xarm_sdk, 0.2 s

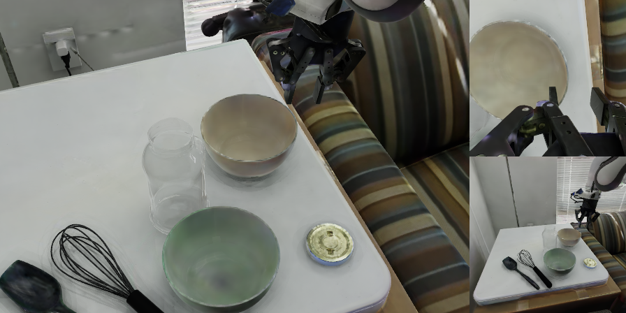R 633 -85 128, 8 9 -99, -69 -71 -12, 40. Camera 329 478 683, 41 -54 -74, -80 -61 0
arm.set_servo_cartesian([633.0, -85.4, 127.8, -172.9, 0.3, -44.2])
arm.set_gripper_position(387)

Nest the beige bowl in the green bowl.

arm.set_servo_cartesian([634.9, -84.6, 106.2, -172.9, 0.3, -44.6])
arm.set_gripper_position(385)
